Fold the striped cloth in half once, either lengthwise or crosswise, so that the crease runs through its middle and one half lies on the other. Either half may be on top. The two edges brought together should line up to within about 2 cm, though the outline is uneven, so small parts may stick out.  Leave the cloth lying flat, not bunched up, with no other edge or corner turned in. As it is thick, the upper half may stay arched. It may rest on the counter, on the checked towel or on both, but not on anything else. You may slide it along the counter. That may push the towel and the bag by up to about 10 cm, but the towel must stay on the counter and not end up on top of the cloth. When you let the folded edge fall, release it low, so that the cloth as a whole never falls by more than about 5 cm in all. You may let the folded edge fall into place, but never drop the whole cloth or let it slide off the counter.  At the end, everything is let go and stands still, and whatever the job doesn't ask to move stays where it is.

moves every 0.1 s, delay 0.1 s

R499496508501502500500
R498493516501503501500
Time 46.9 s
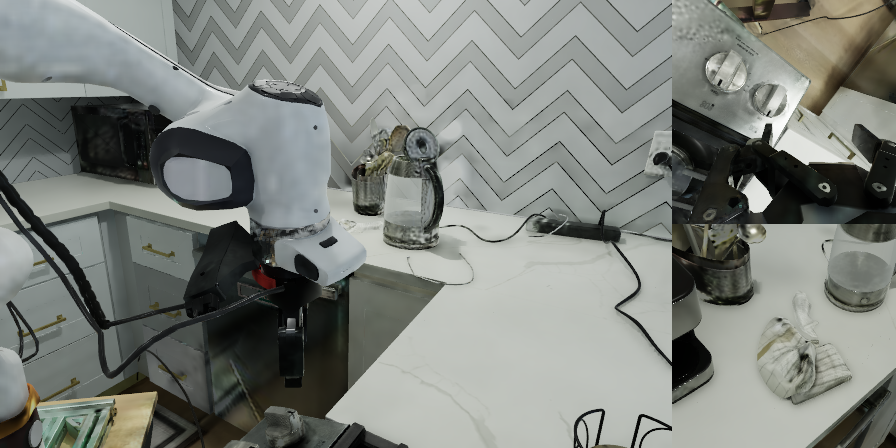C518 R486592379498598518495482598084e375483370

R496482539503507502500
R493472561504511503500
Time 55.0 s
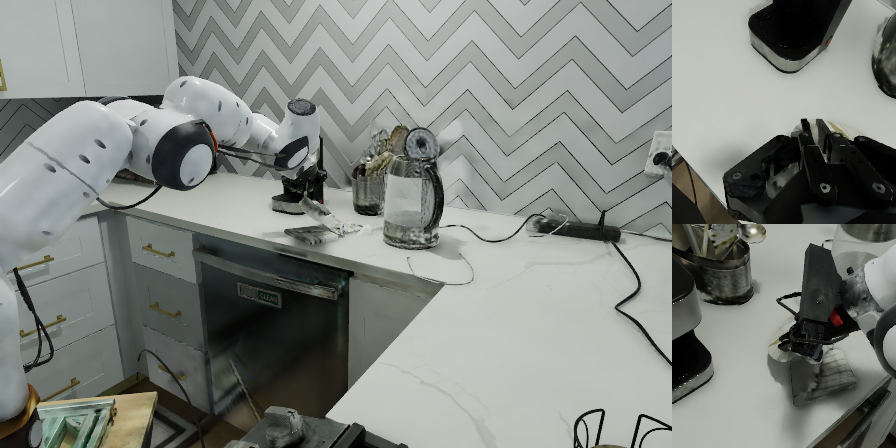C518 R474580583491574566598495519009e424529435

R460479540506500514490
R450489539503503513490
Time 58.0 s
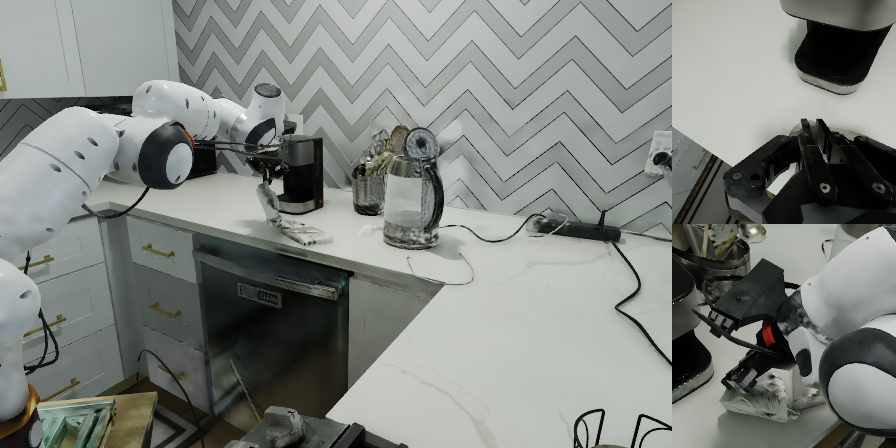C518 R441578596487578561597523491009e409531444

R491502511502505512490e496516509
R512505501501507522490e510528508
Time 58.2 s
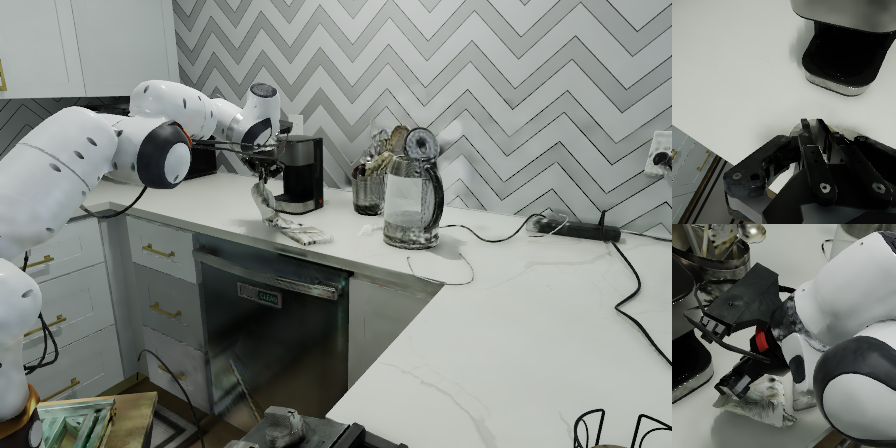C518 R437578598485577562596527490009e409532445

R534509492502508528490
R547510487504508531490
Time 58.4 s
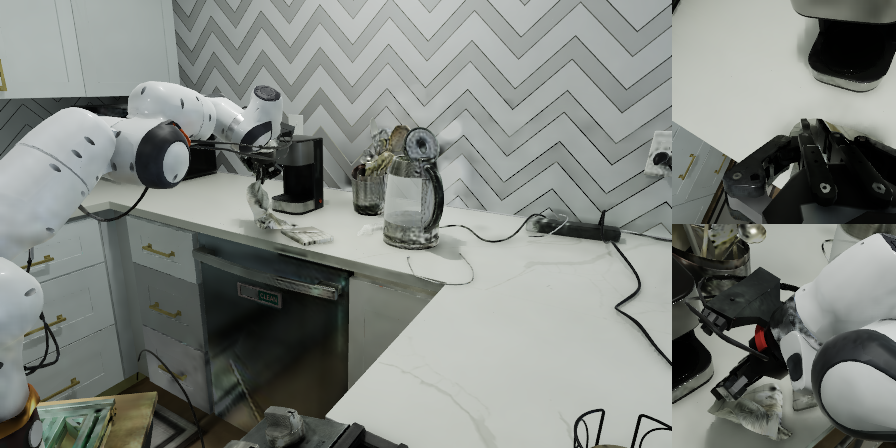C518 R440579596477575562591540485009e410533445

R549513486507508533490
R545515487510507534490
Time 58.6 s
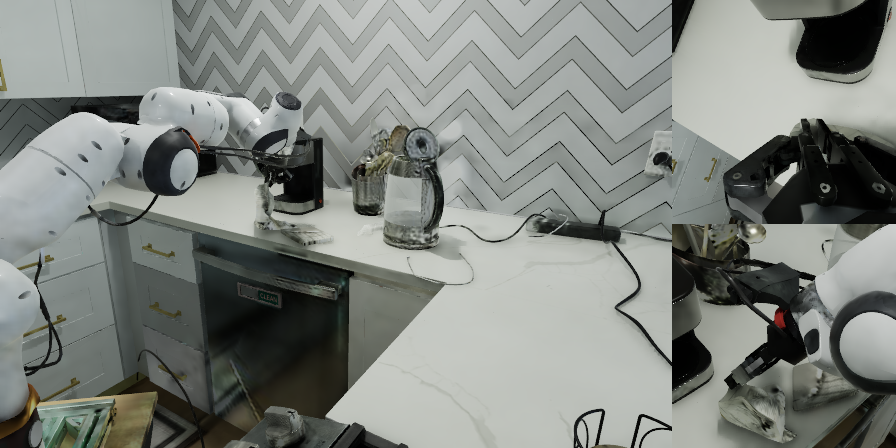C518 R450581592467568565579558479009e417537443

R543518487512506534490
R543519487513506534490
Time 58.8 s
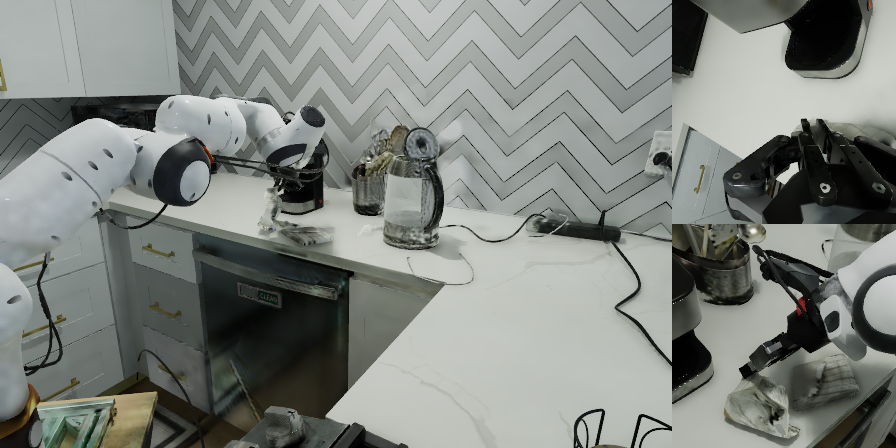C518 R456585589459559570566572478009e423540441

R543523487511505523490
R543525487508505513490
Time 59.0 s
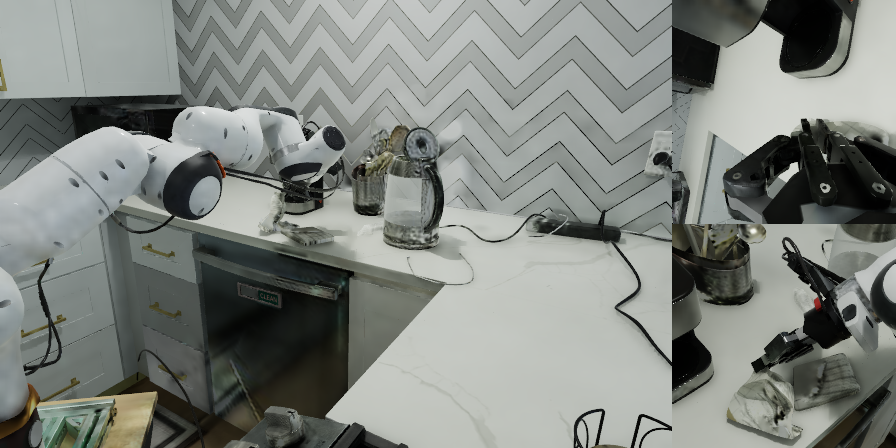C518 R461588587455552572557579479009e426543439

R536524491505504501490
R527520494502502493490
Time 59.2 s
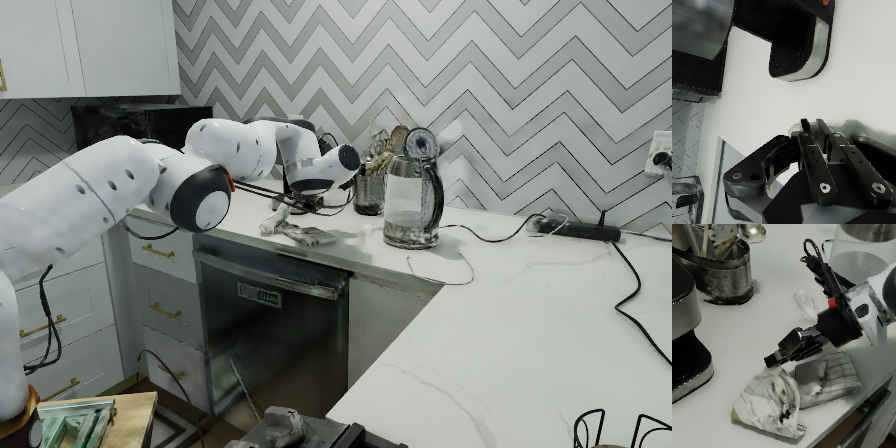C518 R468594584455550574554581478009e430546438

R519513499501501491490e496504504
R515511500501501490490e494501505
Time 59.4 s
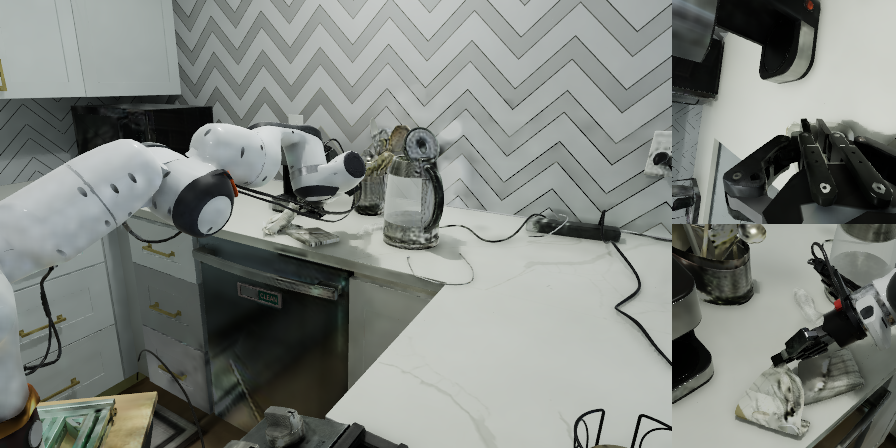C518 R471596583457551575556580477009e430547438

R510507501501501492490
R506502502501500494490
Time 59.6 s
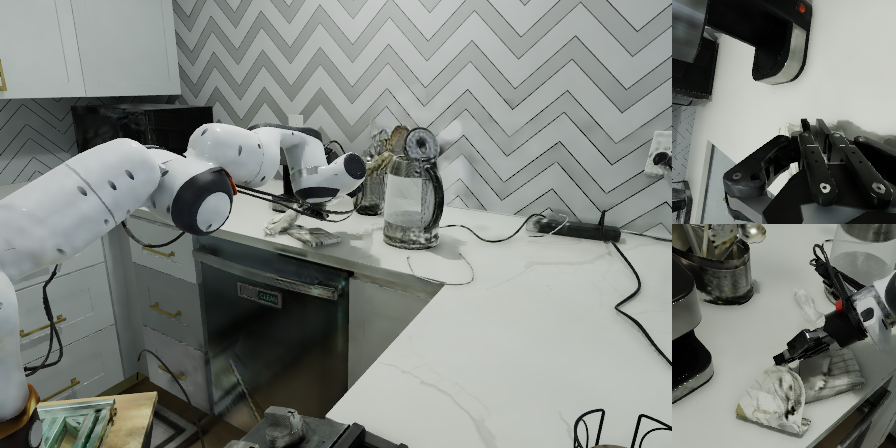C518 R472597583459552575557579477009e429547439

R505499502501500496490
R505498501501500496490
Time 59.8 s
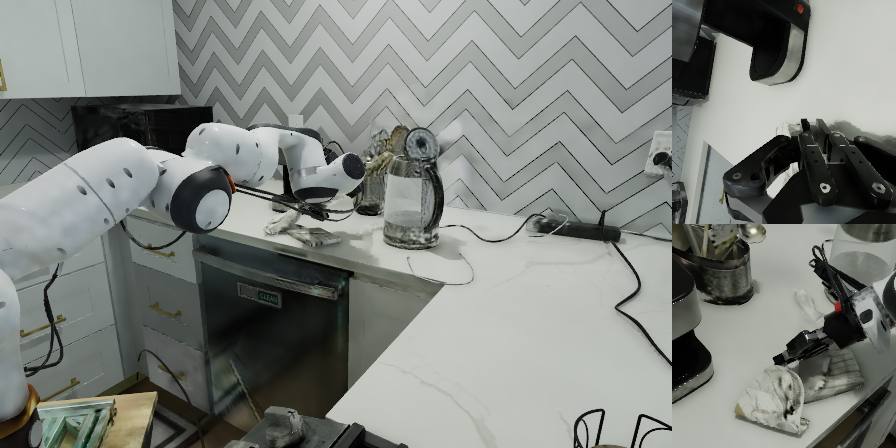C518 R472597583459553575558578477009e429547439

R505498501501500497490
R504499502501500497490
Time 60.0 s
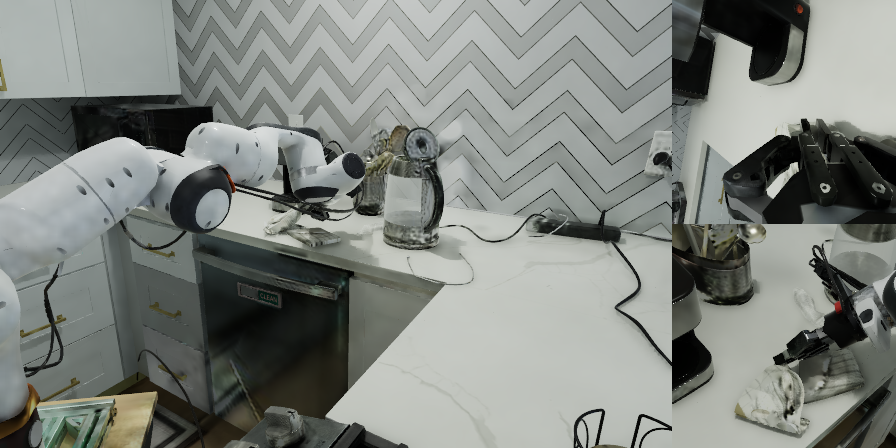C518 R472597583460553575559578477009e429547439

R503499502501500497490
R502499502
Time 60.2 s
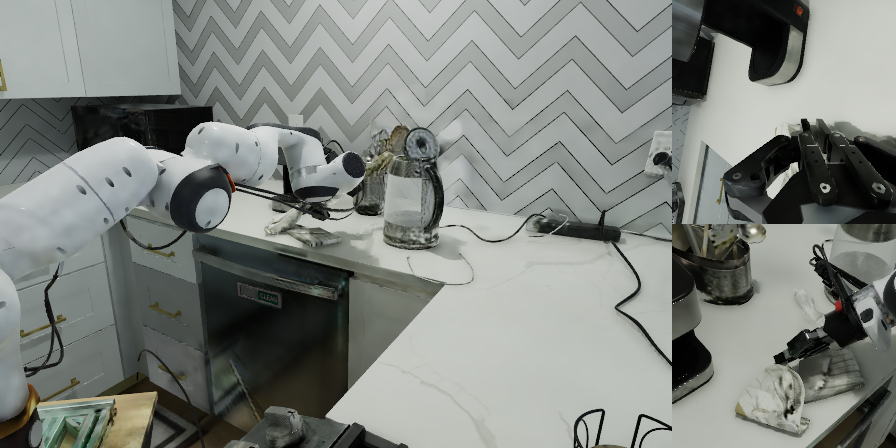C518 R472597583460553575559577477009e429547439

R501499502
hold
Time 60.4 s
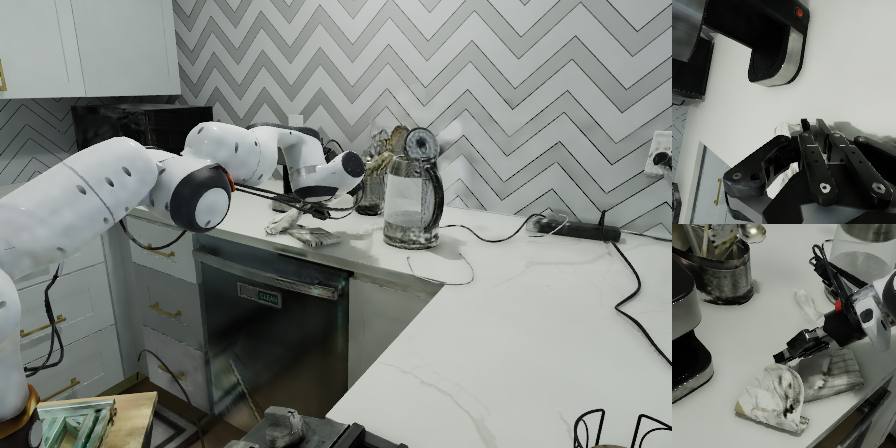C518 R473597584461553575560576477009e428547439

hold
hold
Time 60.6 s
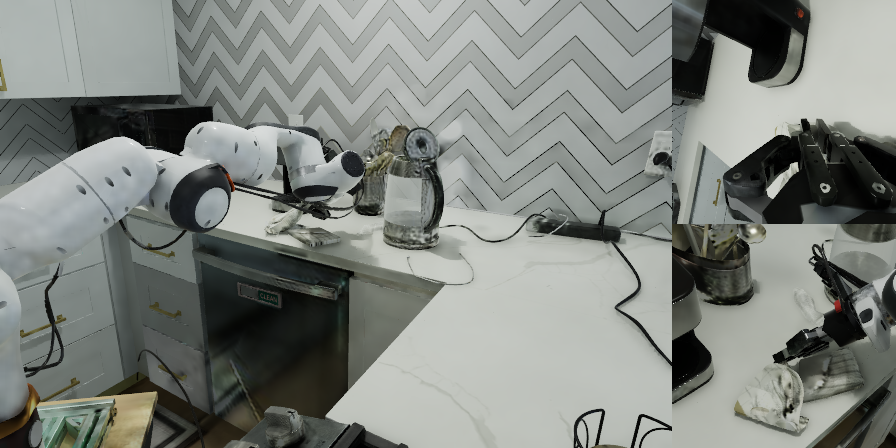C518 R473597584461553575561576477009e428547439

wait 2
R500501500500500500520
R500501500500500500520
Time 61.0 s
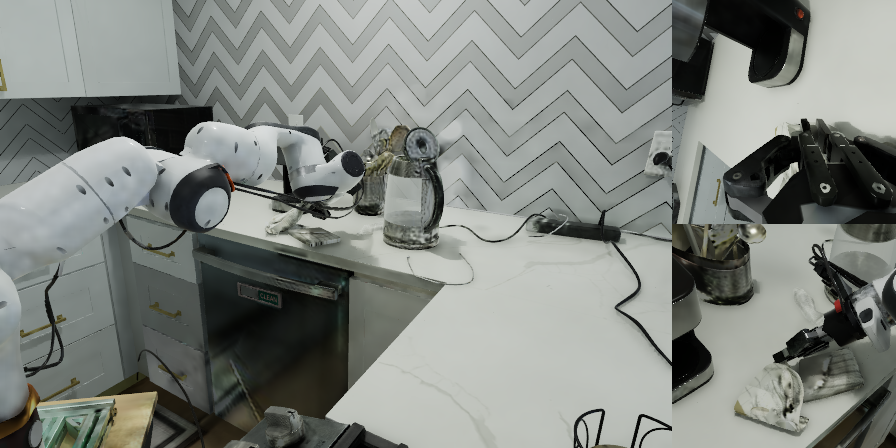C518 R473597584461553575561576477014e428547439

R500501500500500500519
R500501500500500500511
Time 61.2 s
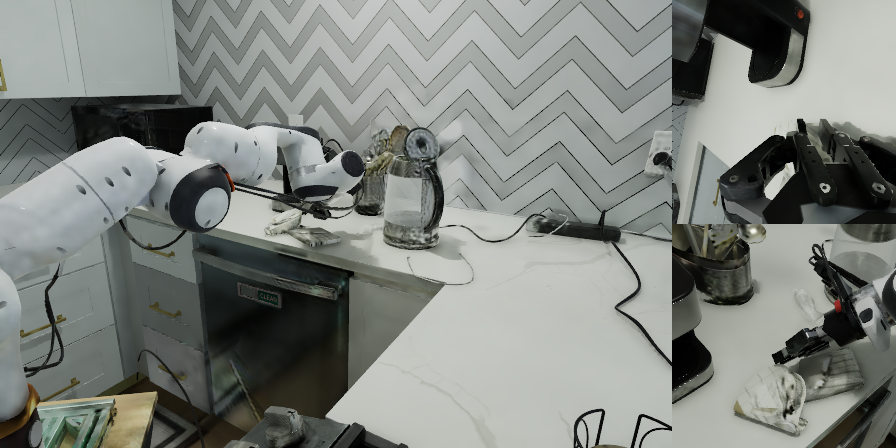C518 R473597584461553575561576477026e428547439

hold
hold
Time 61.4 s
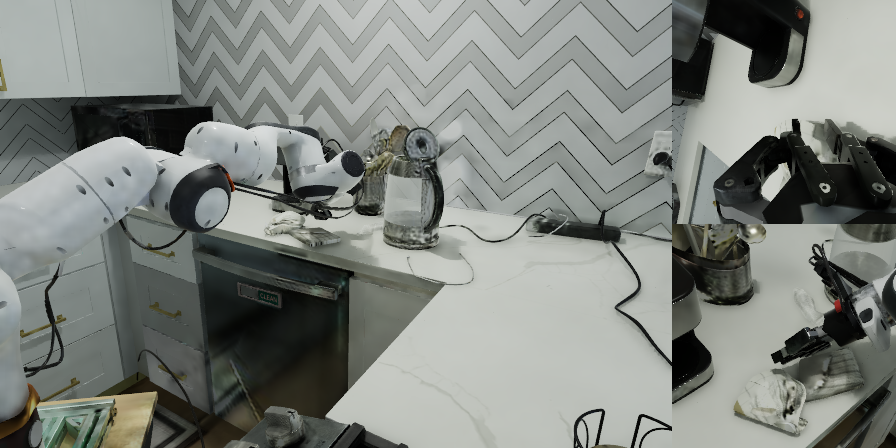C518 R473597584461553575561576477029e428547439

hold
hold
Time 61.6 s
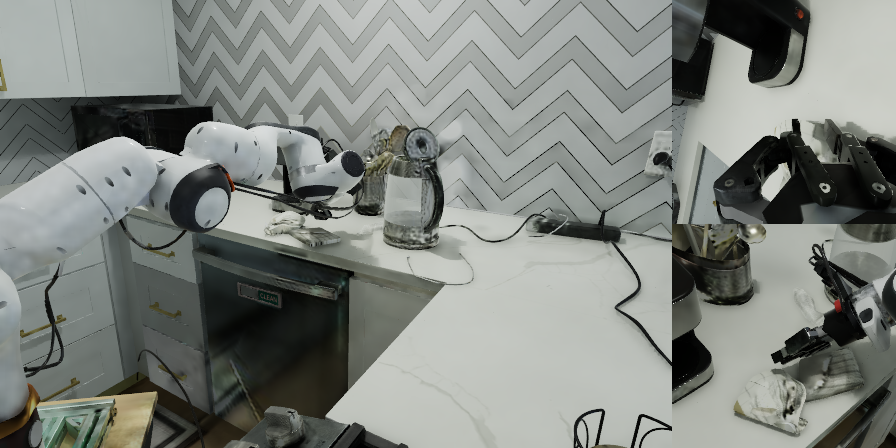C518 R473597584461553575561576477029e428547439

hold
hold
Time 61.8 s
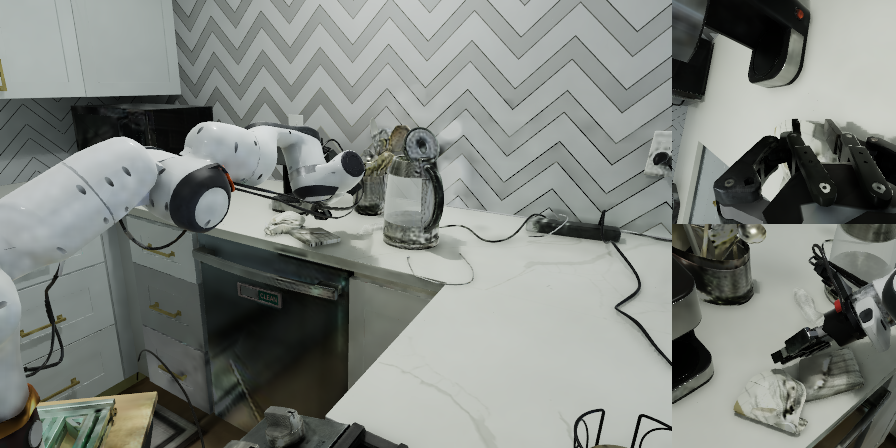C518 R473597584461553575561576477029e428547439

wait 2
R502497496
R503494493
R507485484
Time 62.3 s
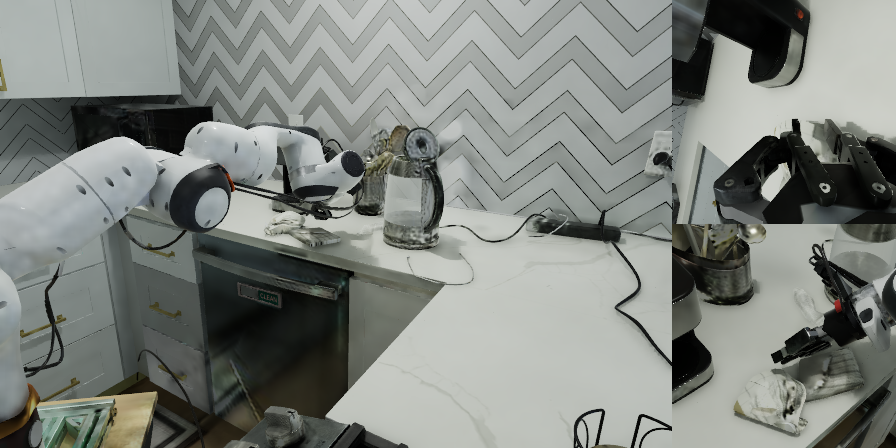C518 R473597584461553576561576478029e429546439

R510476475
R504465469497498496512
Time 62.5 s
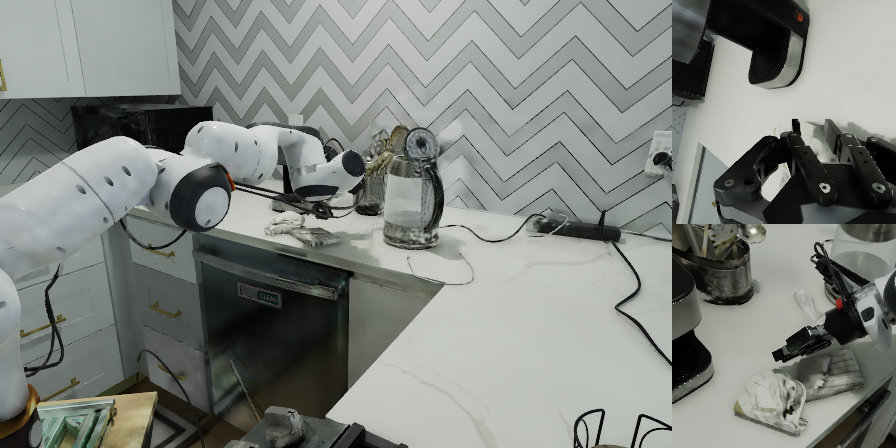C518 R476594582462553576561576478030e429543437

R494459466493496492512
R477455468487493486527
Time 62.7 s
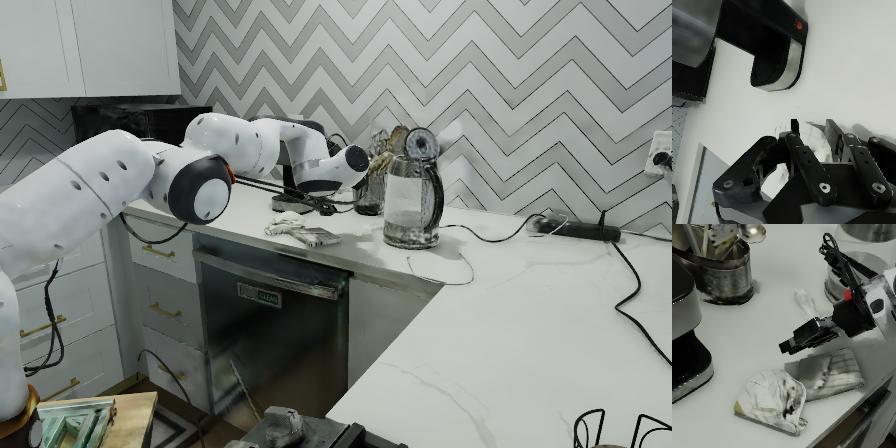C518 R477588579464555575565573478041e429537436

R463456470483491480519
R459462472481492480530
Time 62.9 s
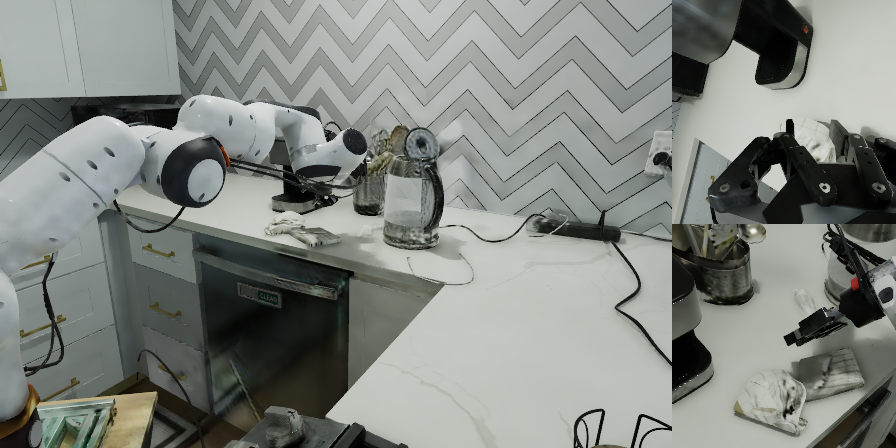C518 R475582577466560572571567478049e426531435

R460468474481493482522
R470480475484496487518e466459494
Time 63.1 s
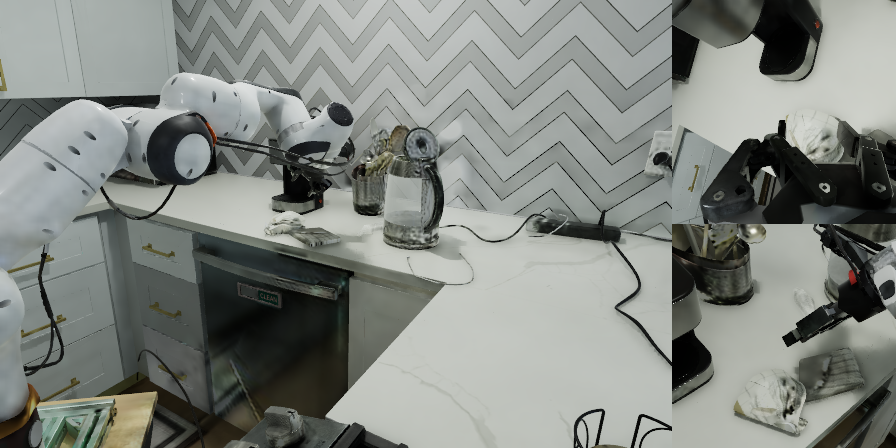C518 R468575576471569566579557477065e421524434

R480490476487498491510e473471495
R490500479490499495500
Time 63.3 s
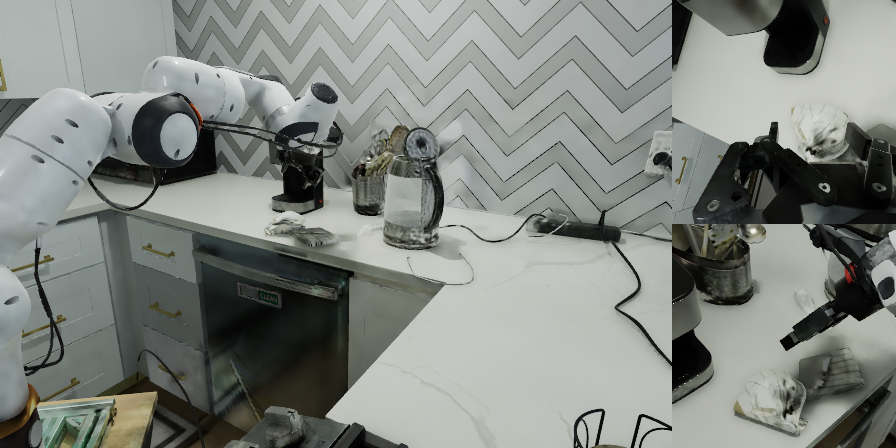C518 R465572575474574563583550476075e417520434

R493504482492500499500
R495506485493500501500
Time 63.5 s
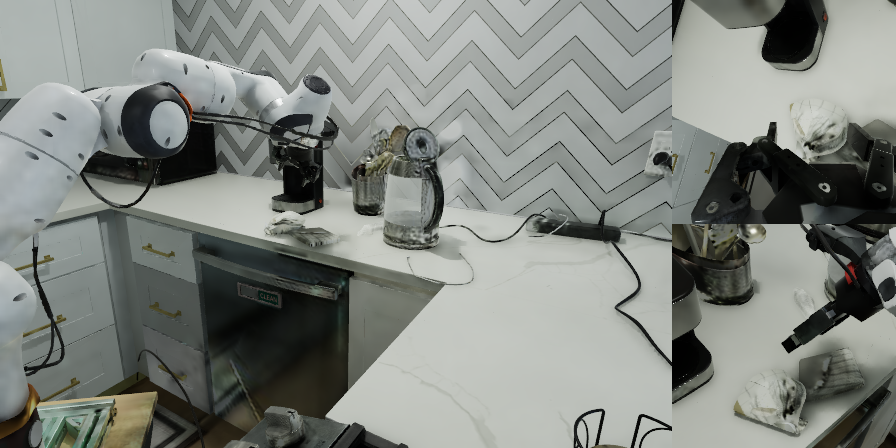C518 R464571574476575561585547475075e415518434

R496505486494500502500
R495504488495500502500
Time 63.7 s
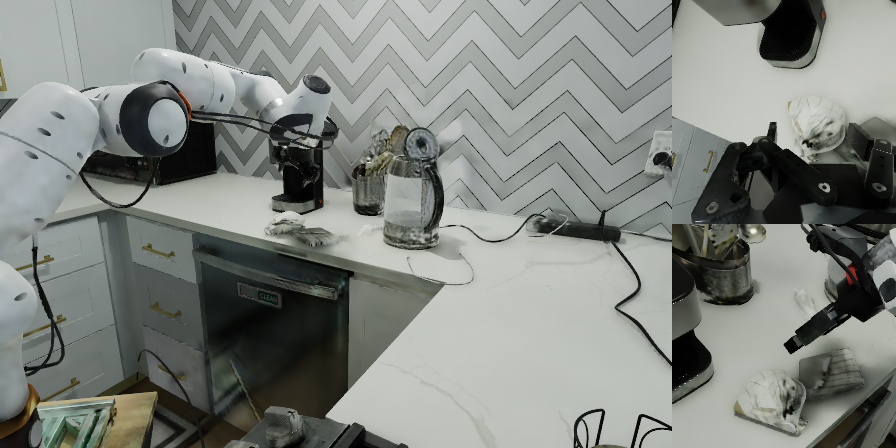C518 R465572573476576560585547475075e415518434

R494503490495500502500
R494502491496501501500
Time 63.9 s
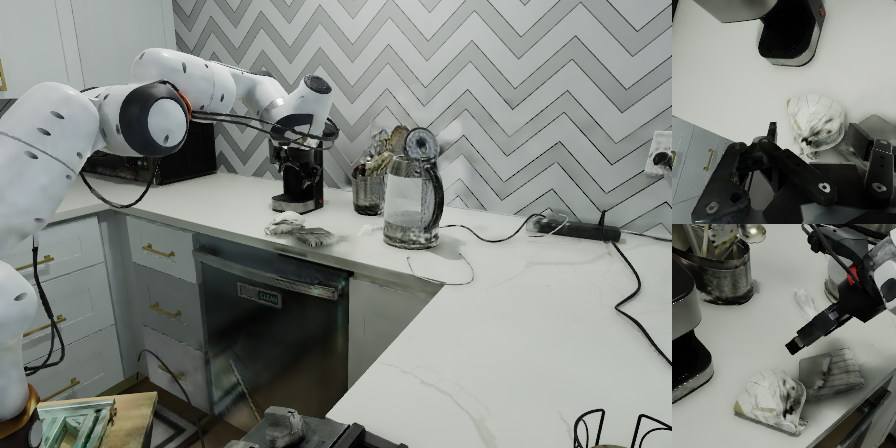C518 R464573572475577559584547474075e415518433

R496500493
R497499496
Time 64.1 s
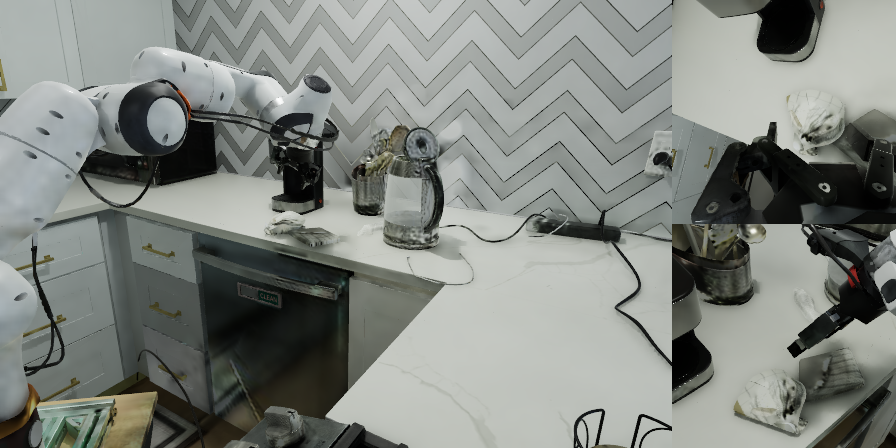C518 R464573571475578558584547473075e414517433

R497499498
hold
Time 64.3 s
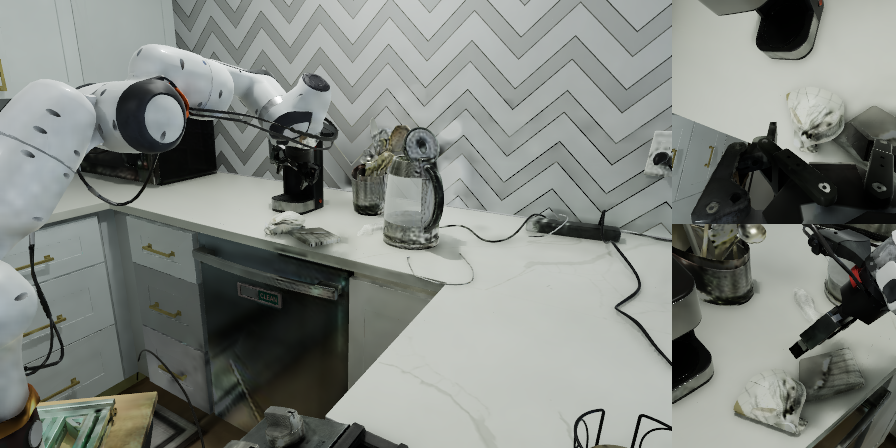C518 R463572570475578557584547472075e414516432

hold
hold
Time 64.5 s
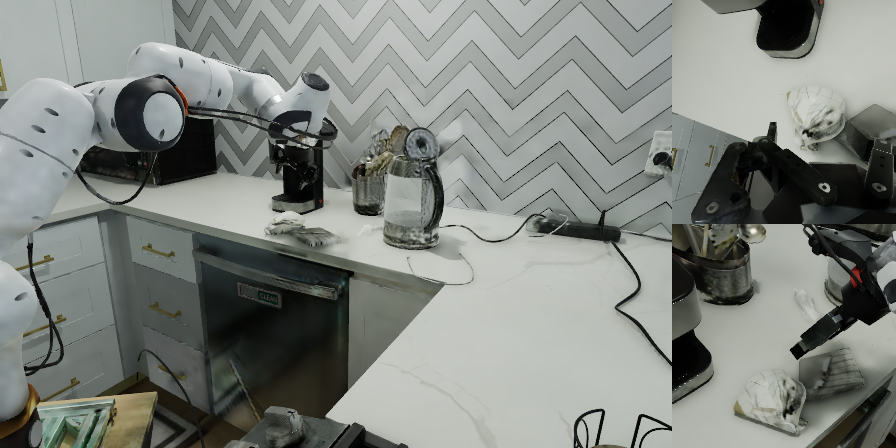C518 R463573570475578557584547472075e414516432

R501501502
R502500502
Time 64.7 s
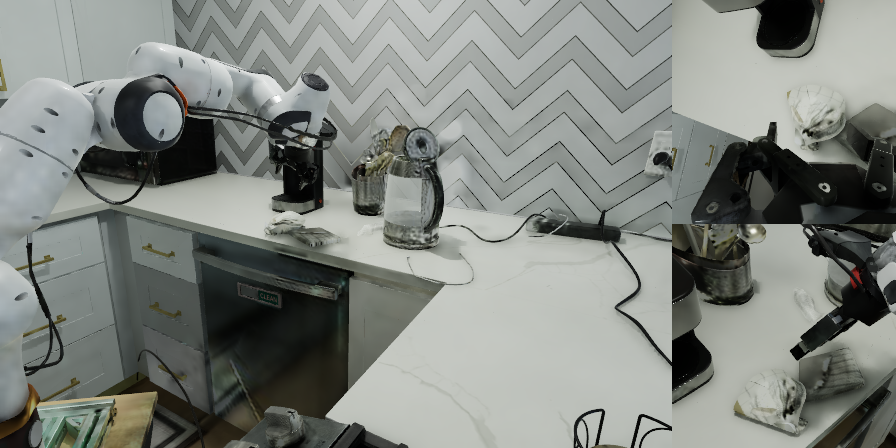C518 R463573570475578557584547472075e414516432

R502500502
R502500502
R502500502
R502500502
R502500502
R502500502
R502500502
R501500502
R501500502
hold
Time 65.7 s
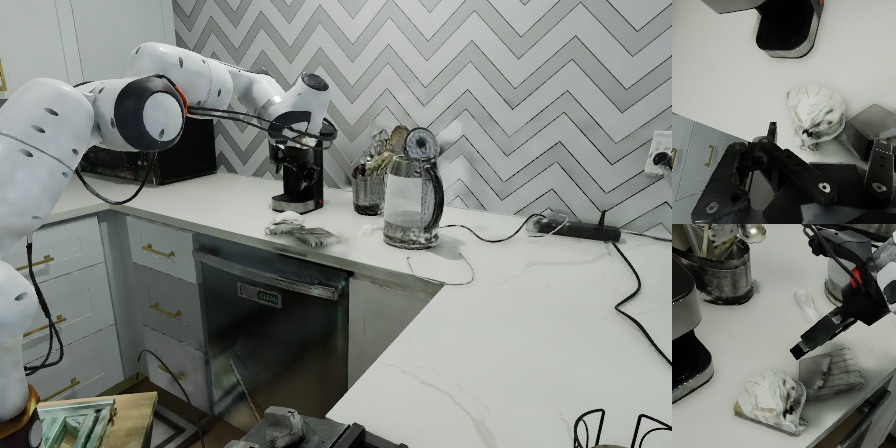C518 R463573570475578557584547472075e414516432

hold
hold
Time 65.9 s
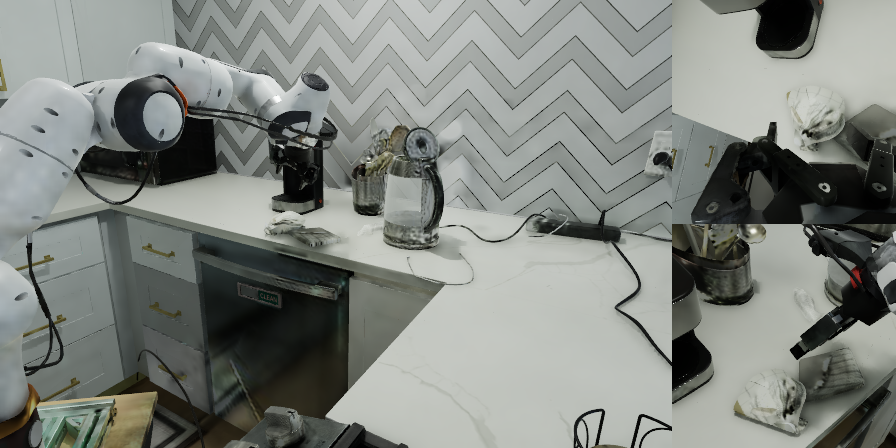C518 R463573570476578557584547472075e414516432

hold
hold
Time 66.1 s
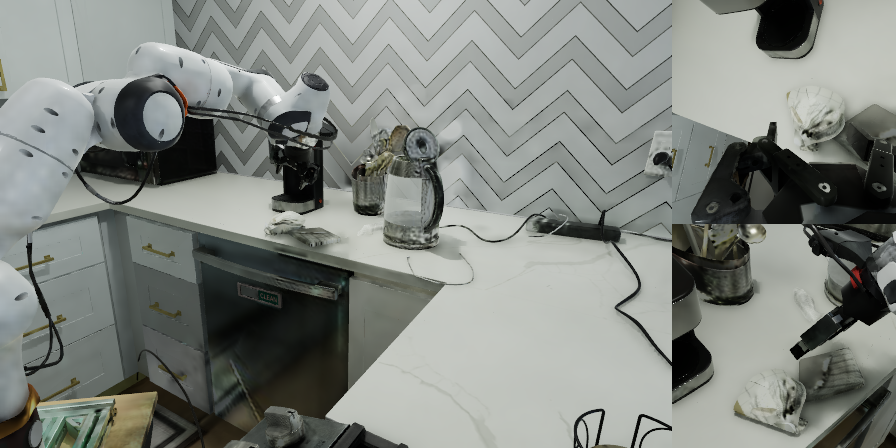C518 R463573570476578557584547472075e414516432

hold
hold
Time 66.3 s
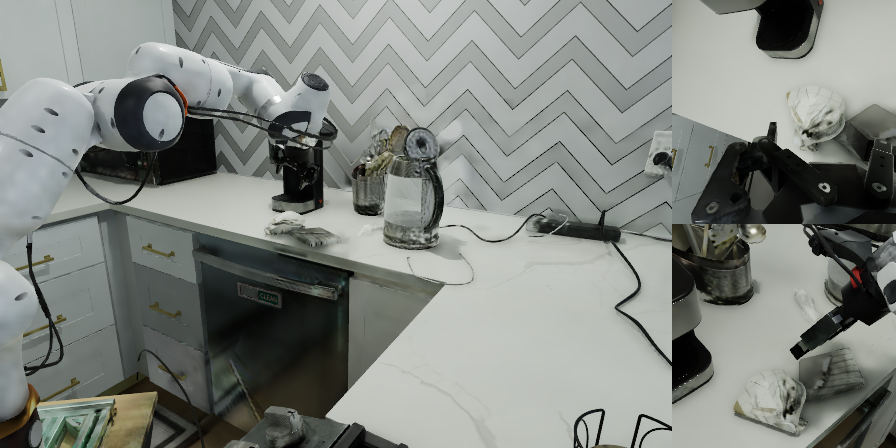C518 R463573570475578557584547472075e414516432

hold
hold
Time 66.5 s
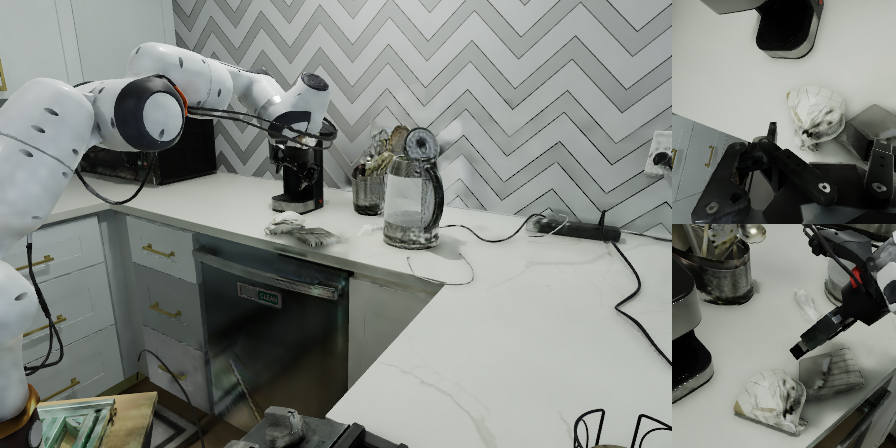C518 R463573570475578557584547472075e414516432

hold
hold
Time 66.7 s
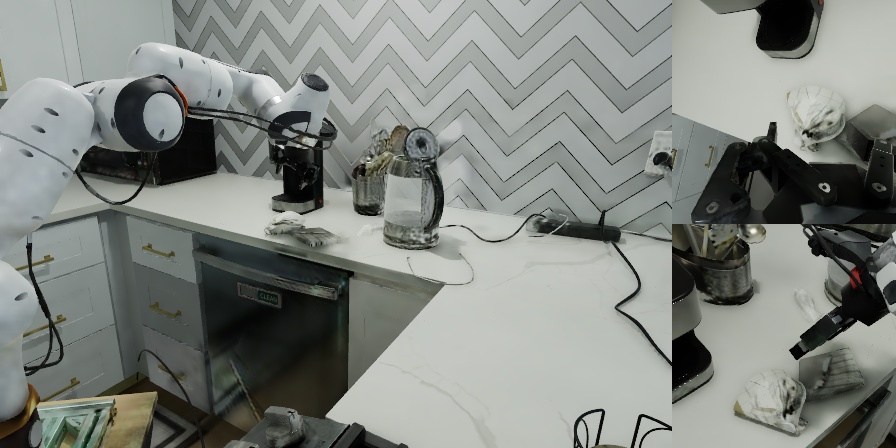C518 R463573570475578557584547472075e414516432

done
